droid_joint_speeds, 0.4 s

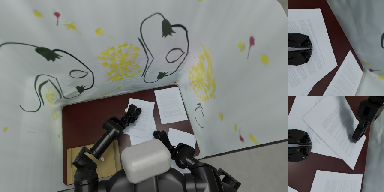R joints 14 -39 37 -121 -34 29 -25, 338 -95 13, 68 30 -67, 41 -91 1, 0. L joints -25 24 -47 -87 33 35 3, 528 10 17, 60 -48 -64, -63 -78 0, 0. Camera 70 -3 1301, 41 -2 -91, -8 -100 -1

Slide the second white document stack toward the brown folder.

[-0.01, 0.02, 0.01, 0.05, 0.02, -0.03, 0.02, 1.00, 0.03, 0.01, 0.02, 0.02, 0.00, -0.03, 0.02, 1.00]
